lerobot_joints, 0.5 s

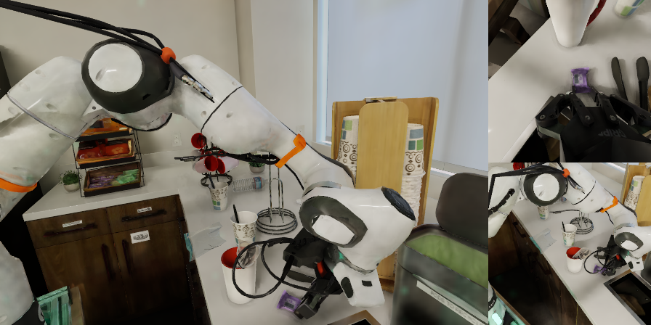R joints -7 47 -27 -94 41 108 16, 530 -221 13, -16 46 -87, 94 33 0, 41. Camera 161 -549 503, 55 79 -27, 81 -58 -7
{"j1.pos": -7.4, "j2.pos": 47.2, "j3.pos": -27.0, "j4.pos": -94.5, "j5.pos": 40.8, "j6.pos": 108.3, "j7.pos": 16.4, "grip.pos": 46}

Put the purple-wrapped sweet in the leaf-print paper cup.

{"j1.pos": -7.0, "j2.pos": 41.6, "j3.pos": -29.3, "j4.pos": -93.7, "j5.pos": 37.1, "j6.pos": 102.8, "j7.pos": 18.9, "grip.pos": 2}
